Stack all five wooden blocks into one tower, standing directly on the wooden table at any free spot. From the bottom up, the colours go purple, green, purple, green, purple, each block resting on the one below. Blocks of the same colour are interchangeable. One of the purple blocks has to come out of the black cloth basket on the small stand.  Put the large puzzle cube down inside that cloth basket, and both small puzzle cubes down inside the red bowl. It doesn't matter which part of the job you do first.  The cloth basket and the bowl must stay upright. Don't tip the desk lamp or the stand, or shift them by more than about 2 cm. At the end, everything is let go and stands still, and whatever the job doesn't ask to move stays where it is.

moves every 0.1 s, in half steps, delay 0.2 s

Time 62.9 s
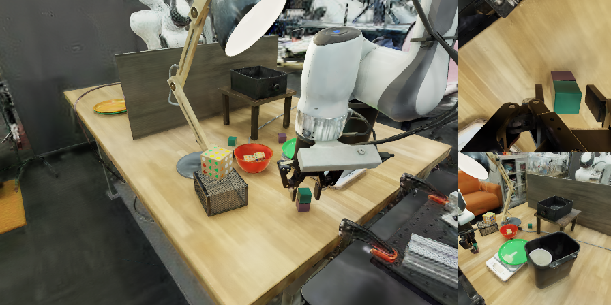C529 R542600373500600509400500496049e584435358

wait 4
R502486500
R502476498
R508456500502496500500
R519438504504492499500
R546422525509486496500
R568414546511482494500
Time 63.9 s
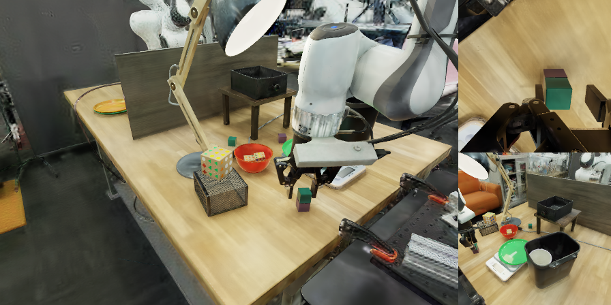C529 R540597374498600507400499496049e587434356

R582408574513478493500
R586406592515476493500
R576416592513476493500
R564426584511480494500
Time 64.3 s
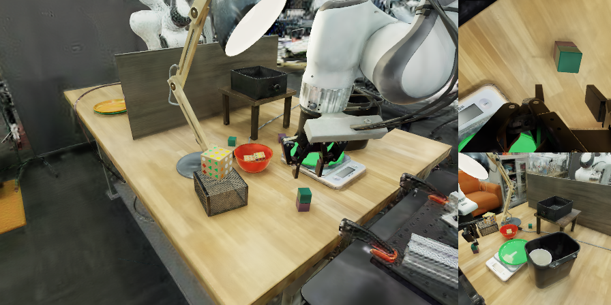C529 R545587382498599511401499489049e597428348

R552436577507482494500
R537458547505486493500
R529462549503486493500
R521462557501486494500
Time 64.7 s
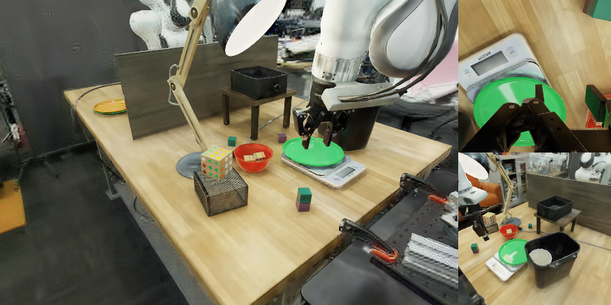C529 R552577396498599516402502480049e607425340

R519456576501486494500
R513464561501490494500
R508464562499490494500
R504464565499488494500
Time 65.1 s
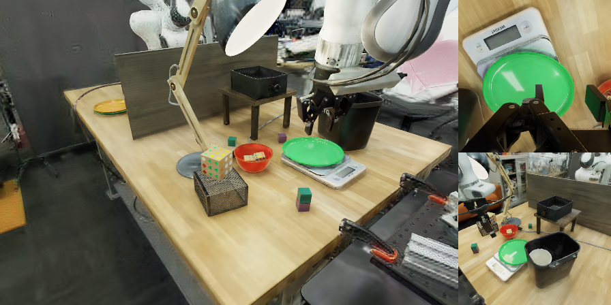C529 R555571405499598518403503475049e610425338

R505458577498488492500
R503468559499490494500
R499470562496490493500
R496474566494490493500
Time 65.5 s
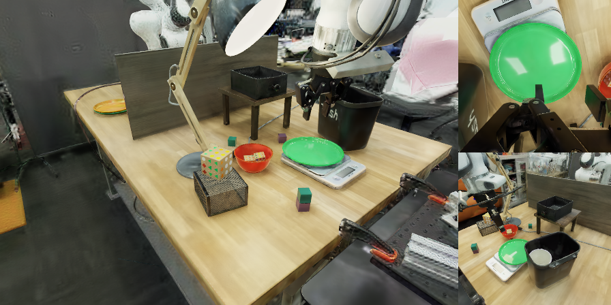C529 R555566415499598519405505471049e611425339

R493472579494490491500
R493482563494492493500
R488484568492492493500
R485484571492492492500
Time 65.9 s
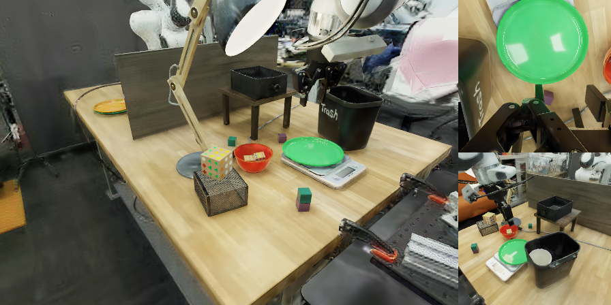C529 R554560425500598519406506467049e611425340

R481478582492490492500
R486486565492492492500
R482486567490492492500
R479488572490492492500
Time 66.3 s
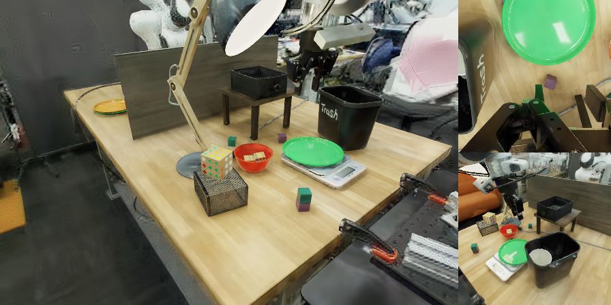C529 R552556435501598518407508464049e608426345

R473482584490492492500
R477490564490494494500
R474492567490494492500
R471492572488494490500
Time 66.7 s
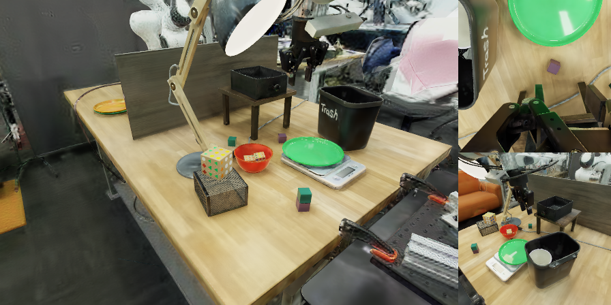C529 R550552445503599517408509462049e604427350

R465488583488492490500
R472492566488494492500
R466498569488494492500
R463502572486494493500
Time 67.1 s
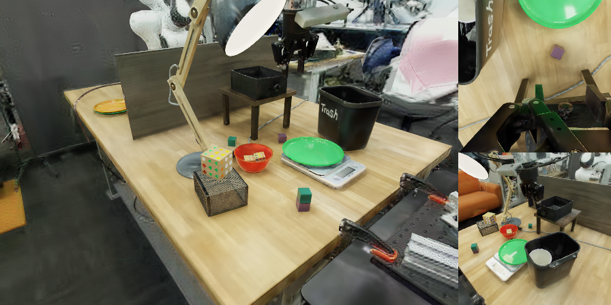C529 R546549455506599514409511460049e600430357

R456500577486494491500
R461502564486496493500e448546561
R462510558489496494500e448548561
R464516551489496494500
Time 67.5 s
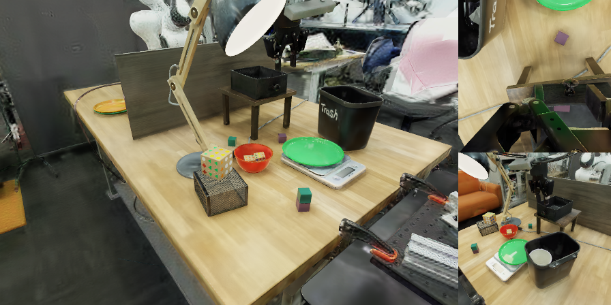C529 R543547465509599511410512458049e595434364

R467516544489496494500
R468514540489496494500
R472512533490496494500
R479516523490496494500
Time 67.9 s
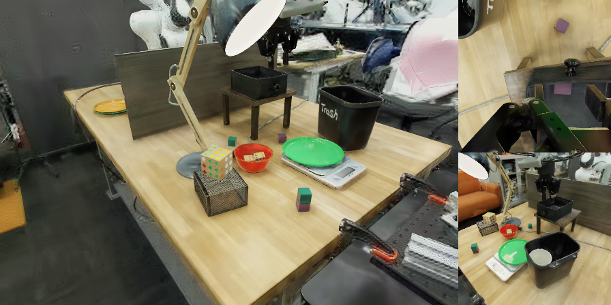C529 R539548473510599508411512457049e590440371

R483520516493496495500
R486524511493496495500
R488524509493496495500
R489524506491498496500
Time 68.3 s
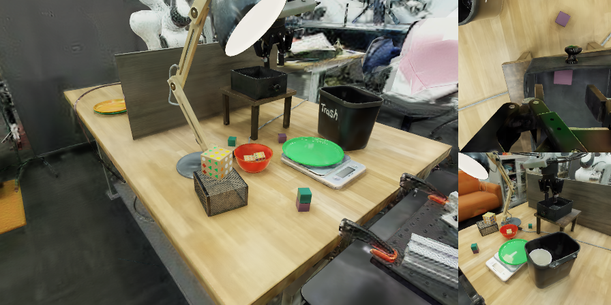C529 R536549477512599506411513456049e587443375

R489520506491498496500
R491516504493498497500
R492510502493498497500
R494508499495496497500
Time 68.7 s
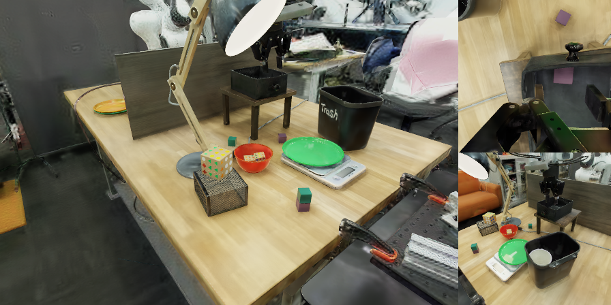C529 R536551478513599504411514456049e585446377

R495506497496496499500
R495506497496498499500
R497506497
R497504497
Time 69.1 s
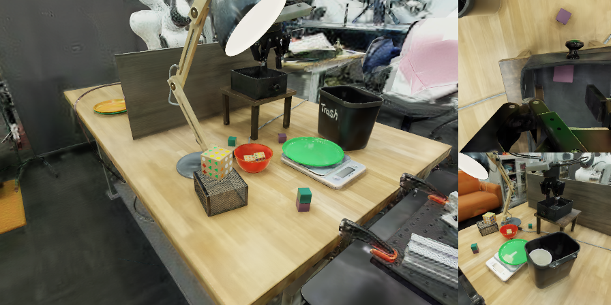C529 R535552478513599504412514455049e585447378

hold
hold
hold
hold
